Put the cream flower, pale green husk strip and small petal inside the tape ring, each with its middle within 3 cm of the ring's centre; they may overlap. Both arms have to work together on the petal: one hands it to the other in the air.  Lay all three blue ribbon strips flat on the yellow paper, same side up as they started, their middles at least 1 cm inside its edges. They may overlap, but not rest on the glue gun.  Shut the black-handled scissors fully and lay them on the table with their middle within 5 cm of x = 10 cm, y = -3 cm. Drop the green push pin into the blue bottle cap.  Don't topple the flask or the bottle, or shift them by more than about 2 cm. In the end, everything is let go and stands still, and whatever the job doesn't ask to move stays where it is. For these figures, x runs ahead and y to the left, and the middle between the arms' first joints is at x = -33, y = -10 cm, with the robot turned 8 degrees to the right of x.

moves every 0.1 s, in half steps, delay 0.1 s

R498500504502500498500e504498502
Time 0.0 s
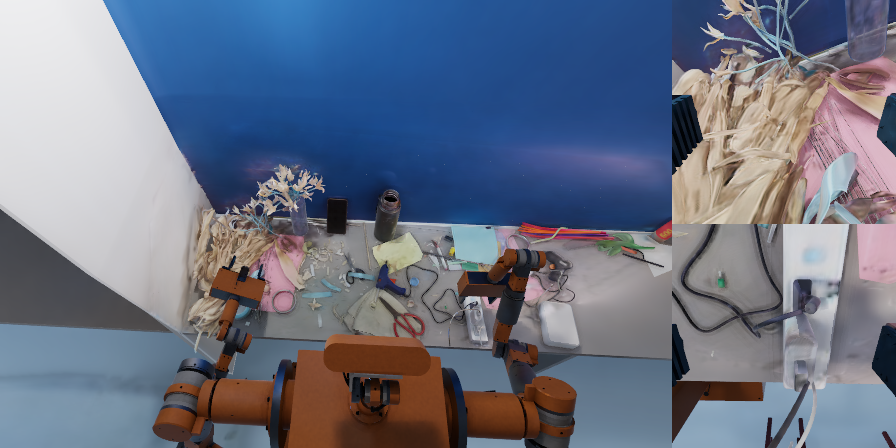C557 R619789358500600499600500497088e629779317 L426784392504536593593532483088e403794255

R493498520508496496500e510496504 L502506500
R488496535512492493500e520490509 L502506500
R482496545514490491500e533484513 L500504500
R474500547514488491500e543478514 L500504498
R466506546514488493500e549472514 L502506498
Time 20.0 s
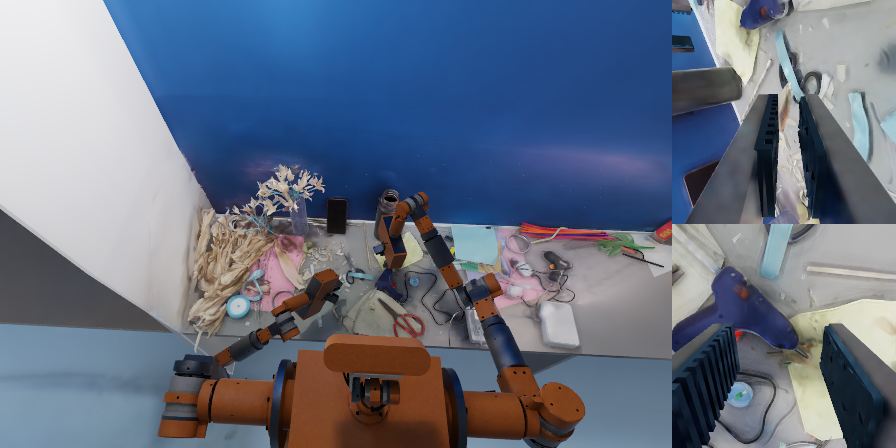C557 R548793398494600496488503599038e600750348 L502792374553567552454574450009e411792304

R513518525504542490492e470506491 L389530487464496536491
R505512514502526494492 L387530489464496536491
R500506506500512498495 L387532491464496536491
L387534491464494536491
L400534493466494536491
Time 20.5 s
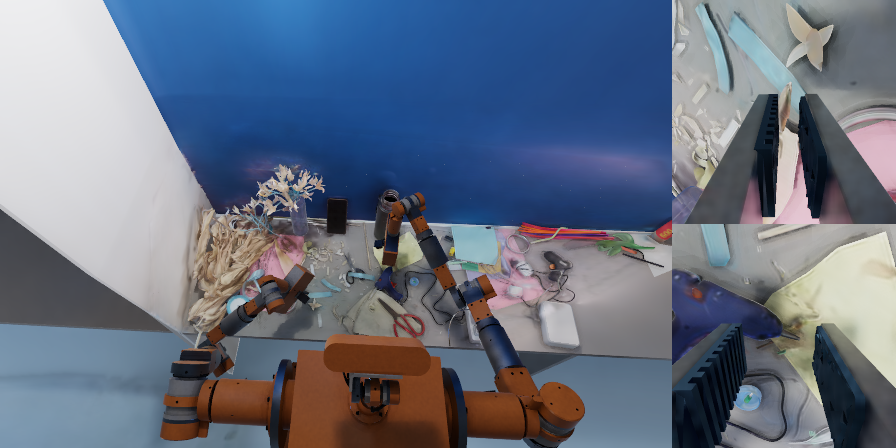C557 R551797403500600499516501599031e596751347 L473801369524594523438533429009e407784319

Re486508493 L414536494465496534491
Re482510491 L444526497475496523491
R496500498 L468516499485498515491
L488508499492500508491
hold
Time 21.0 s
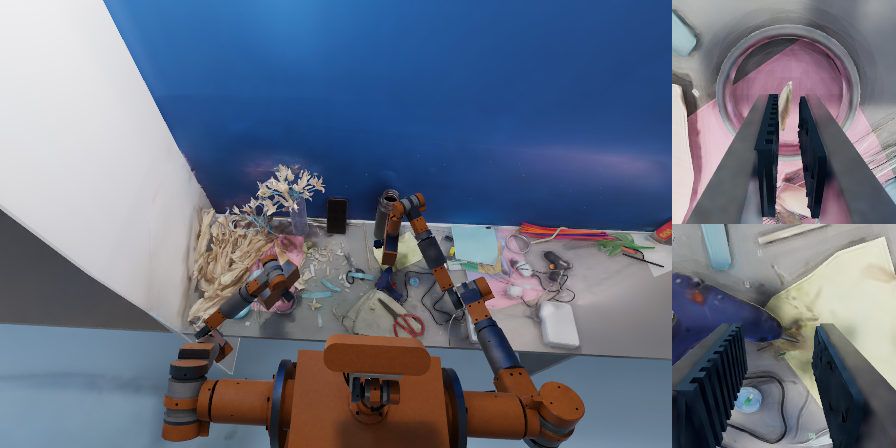C557 R550797403500600499516501599031e594751346 L456809368501600501436501423009e405778327

hold
hold
hold
hold
hold
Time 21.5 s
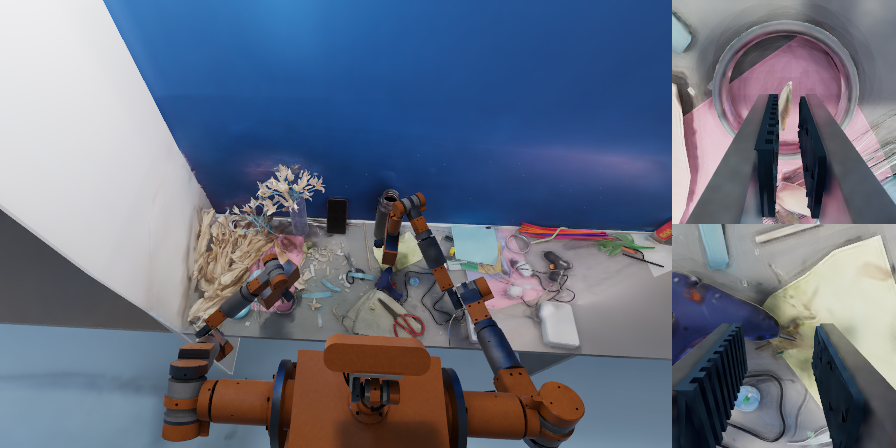C557 R550796404500600500516500599031e594751346 L456809368500600500436500423009e405778327

L498504498
L496508498
L496512498
L496518498
L498516498
L500510498
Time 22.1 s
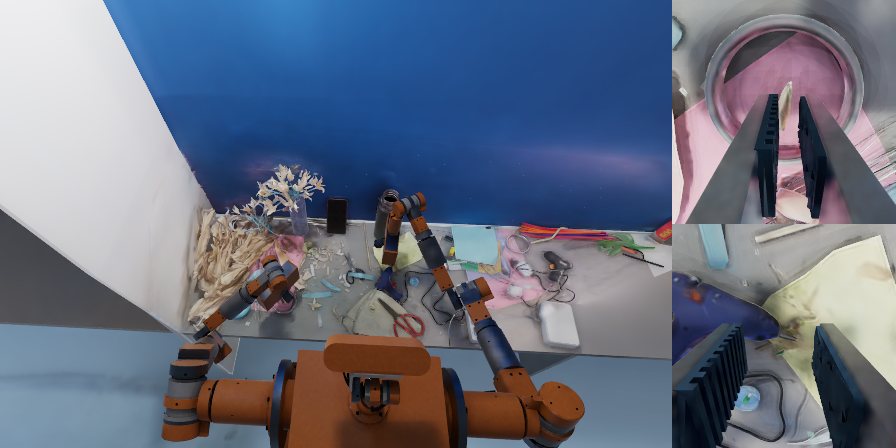C557 R550796404500600500516500599031e594751346 L455811368500600501436501423009e404779326

L500504498500500500514
L500502498500500500512
L500502500500500500508
hold
hold
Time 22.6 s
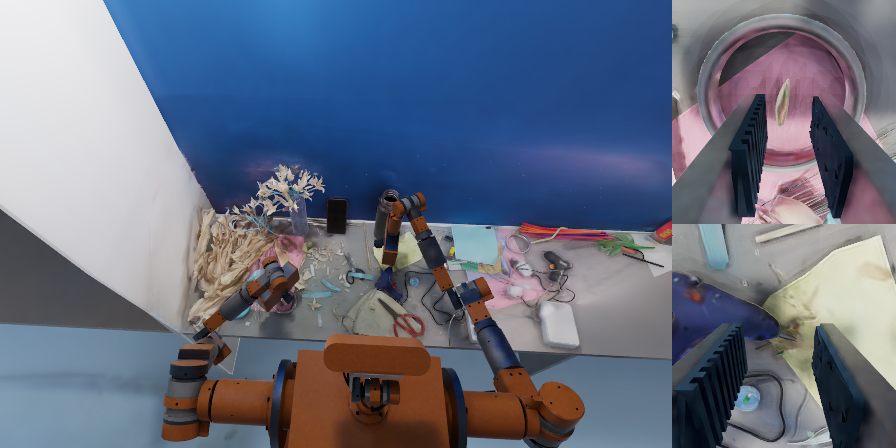C557 R550796404500600500516500599031e594751346 L455812367500600501437501423021e404779326

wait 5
L502500504
L506500508
L513500515
L519500523
L523492519500502498517
L525482515500502498517
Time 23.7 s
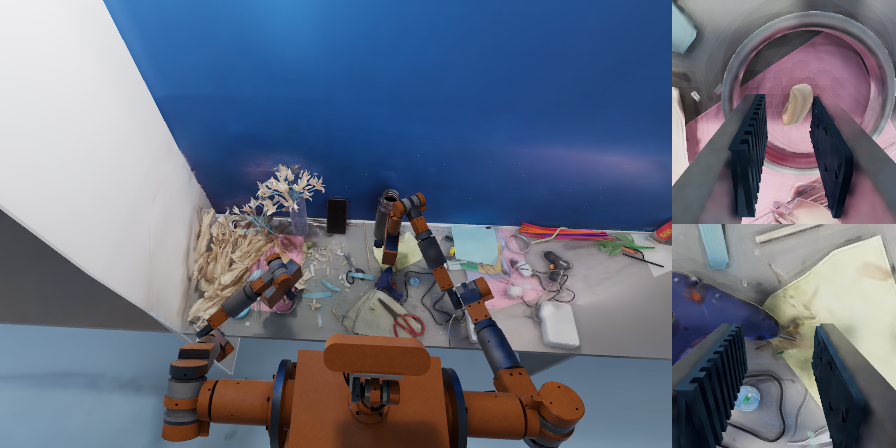C557 R550796404500600500516500599031e594751346 L458812371500600500436500423025e407778328

L546480498500508500516
L567480485500512500507
L587490476500516500500
L595500472500520500500
L575514475500516498500
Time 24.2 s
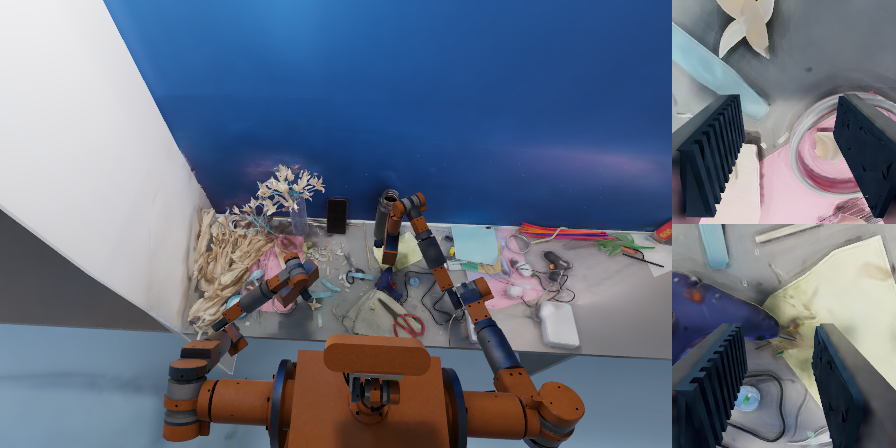C557 R550796404500600500516500599031e594751346 L474809368500600500429500430044e418777332

L551522484500510498500
L524520493
L508516498e515512483
L500508498e511512485
L504502496
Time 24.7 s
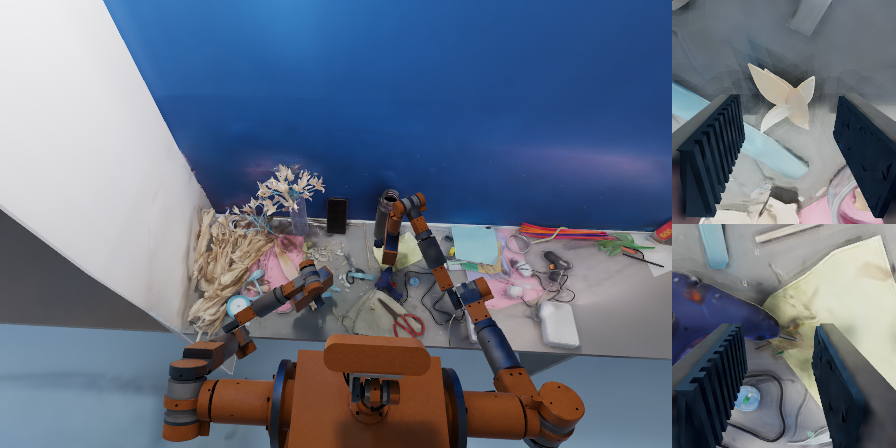C557 R550796404500600500516500599031e594751346 L483813365501600500424501435044e425779331

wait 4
L502504500
L502508500502500502500
L502514502
L502520502
L500518500e511512481
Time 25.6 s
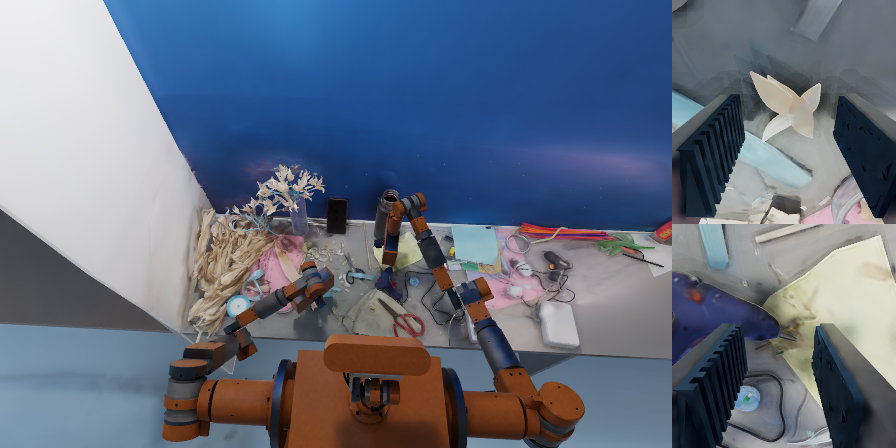C557 R550796404500600500516500599031e594751346 L484815366500600501424501435044e426780330

L500512500e513514481
L504506496498500500460
L500502498500500500460
L500500500500500500465
L500500500500500500473
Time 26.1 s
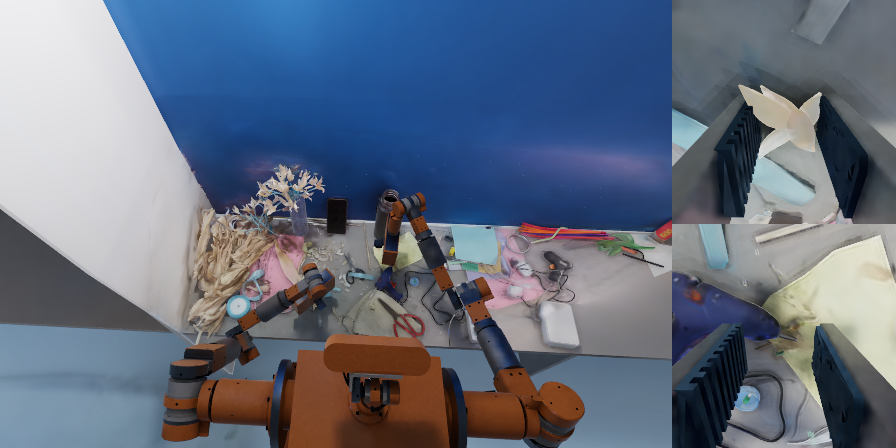C557 R550796404500600500516500599031e594751346 L484818365500600501424500435027e427782327

L500500500500500500473
L500500500500500500473
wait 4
L500490500
L498480500
L480464501500498500490
L462450502
L432456503500494500490
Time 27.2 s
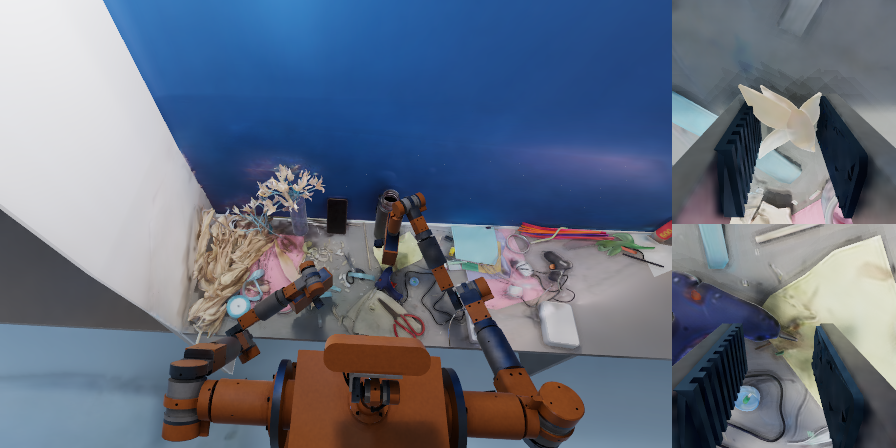C557 R550796404500600500516500599031e594751346 L481812365499600500424500435027e426781328

L408466504500490498490
L400492505500490500490
L400514503500492500490
L424520499
L450516500500496500490
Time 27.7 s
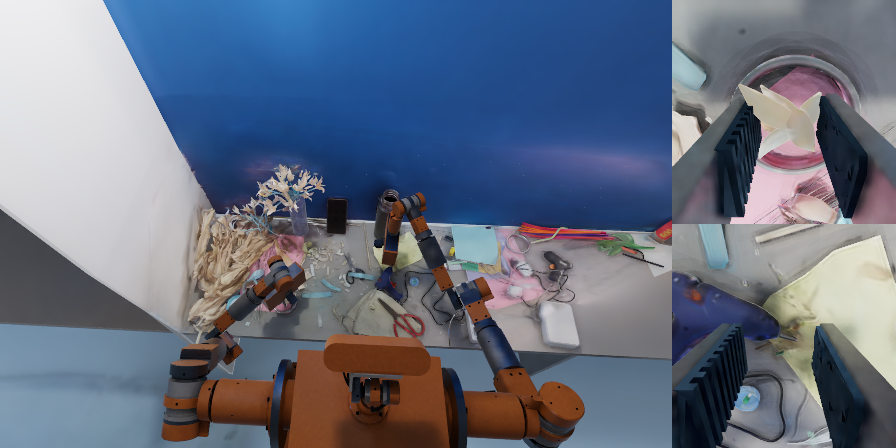C557 R550796404500600500516500599031e594751346 L458809366500600500429500429027e411781326

L478508499
L492504498
L500500500
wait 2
L502504500
L502508500
L500508500
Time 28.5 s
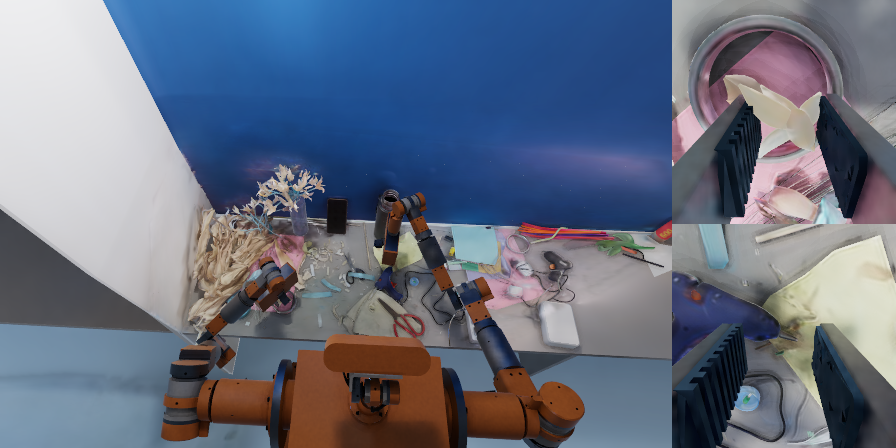C557 R550796404500600500516500599031e594751346 L453810366501600500430501428027e406781323

L500506500
L500504500
L500506500
L500508500
L500508498
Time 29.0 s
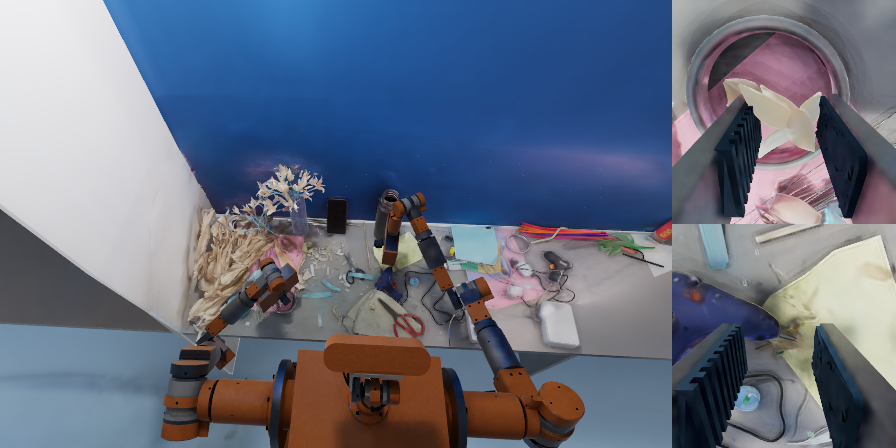C557 R550796404500600500516500599031e594751346 L454812366501600501430501428027e406782322

L500508500
L500506500
L500504500500500500514
L500500500500500500510
L500500500500500500507
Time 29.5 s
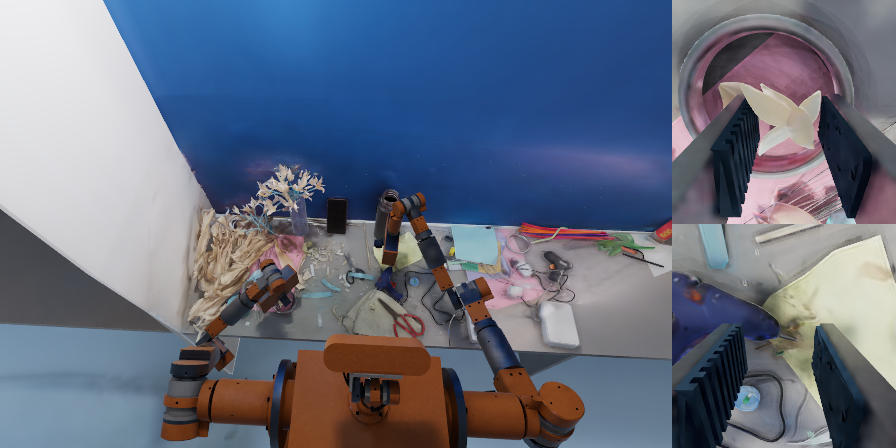C557 R550796404500600500516500599031e594751346 L454813366501600501430501428033e406782321

hold
hold
hold
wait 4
L500490502500500502509
L502480504500500502509
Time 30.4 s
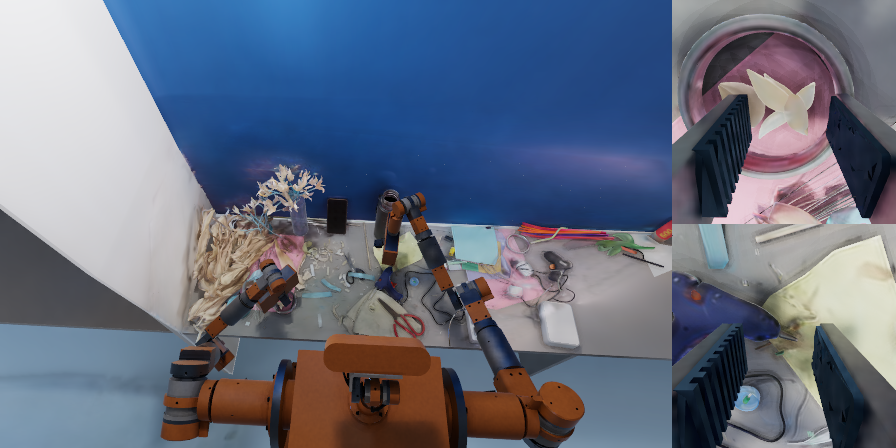C557 R550796404500600500516500599031e594751346 L453813366500600500430501428039e406782322

L511470530504498502527
L518464551506496506523
L528470581510494510514
L537480602513494511500
L539488610515492513500
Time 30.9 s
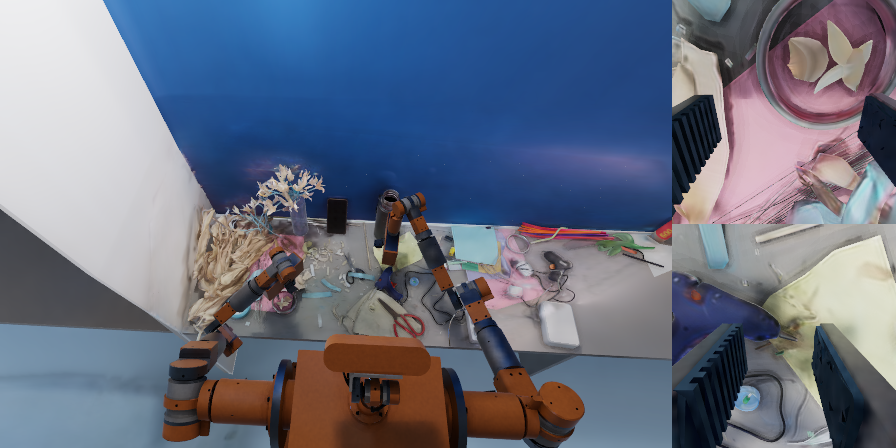C557 R550796404500600500516500599031e594751346 L458807379494600506433500426069e413776332

L539492612515492513500
L539496610513492513500
L539496612513492513500
L539500610515494513500
L537502606515494513500
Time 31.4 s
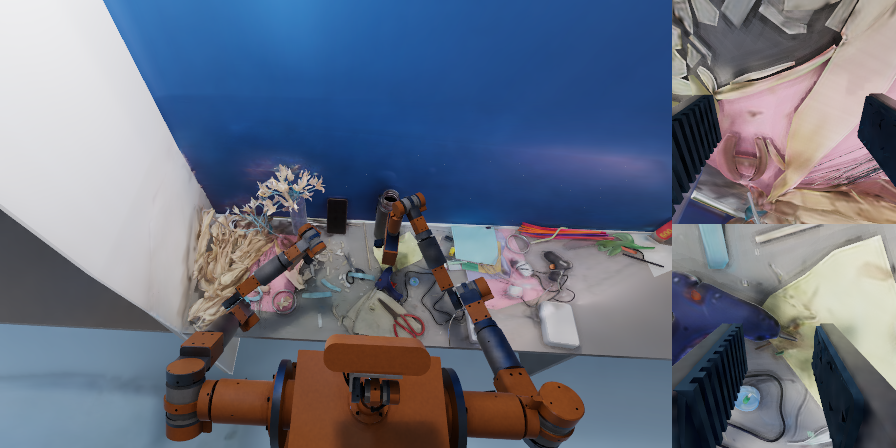C557 R550796404500600500516500599031e594751346 L468806409481597517439502421069e427764347

L528512579508494510500
L521518557506496508500
L509516530504498504500
L504512508
L502508500
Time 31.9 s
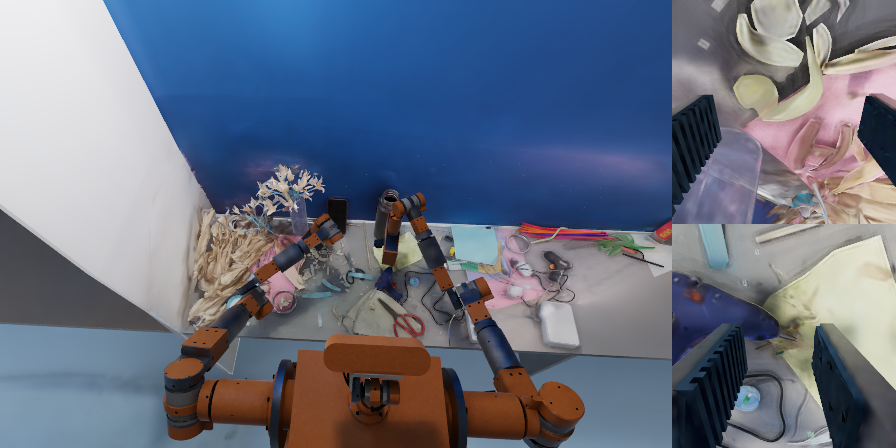C557 R550796404500600500516500599031e594751346 L474810424474594523441503419069e438755353

hold
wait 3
L498504504
L498508506
L498518506
L498526506
